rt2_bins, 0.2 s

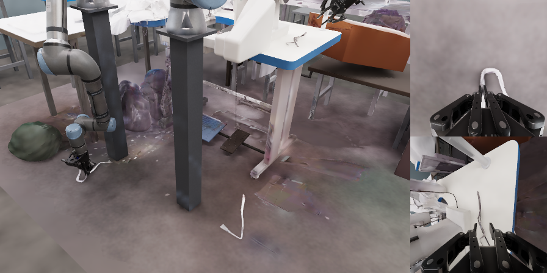R 670 -539 858, -5 64 -76, 2 -76 -65, 35. L -242 263 32, 7 4 -100, -45 89 1, 9. Camera -857 -1141 1213, 63 54 -55, 66 -75 2

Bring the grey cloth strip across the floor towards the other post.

0 100 103 140 128 128 128 154 132 121 137 128 128 128 255
